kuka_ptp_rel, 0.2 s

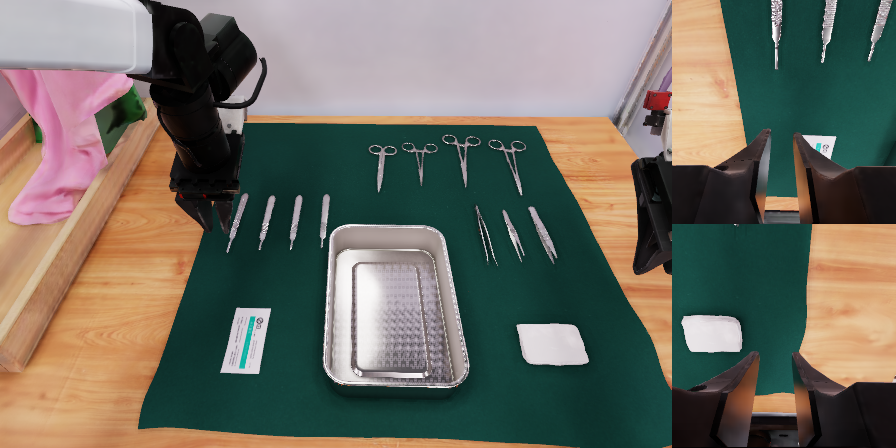R joints -11 75 55 -49 -5 -11, 254 -350 119, 36 1 -93, 1 -100 -1, 28. L joints -24 108 84 -53 -7 -22, 342 159 90, 24 2 -97, -2 -100 -2, 20. Camera -69 -10 494, 71 2 -70, 2 -100 -1

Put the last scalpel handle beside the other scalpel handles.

R: GRIP(28.3)
L: PTP_REL {A1 -0.59, A2 -6.29, A3 -6.91, A4 1.38, A5 -0.75, A6 -0.58}
L: GRIP(20.2)
